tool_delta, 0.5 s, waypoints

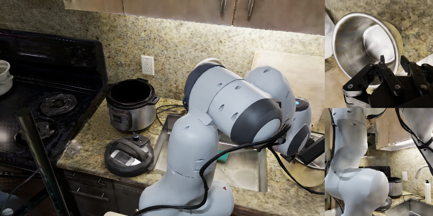R 530 813 710, 37 91 18, -81 41 -41, 38. Camera 1098, 0 62 78, 100 0 0

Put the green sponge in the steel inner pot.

R500499483500501499501
